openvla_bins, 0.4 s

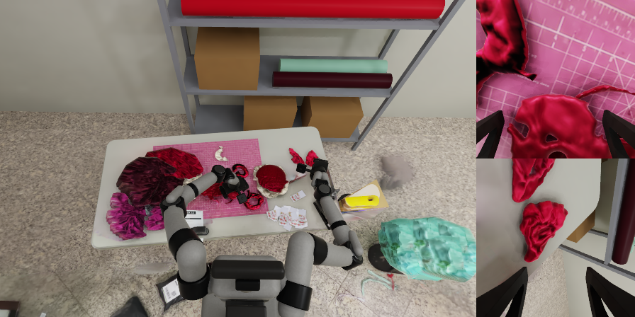R 404 30 1416, 14 -35 93, 12 -92 -37, 53. L -18 180 1416, 3 60 80, -90 37 -24, 89. Camera 1344, 0 -49 -87

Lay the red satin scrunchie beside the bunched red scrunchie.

107 132 118 134 119 116 154 128 128 128 130 128 128 153
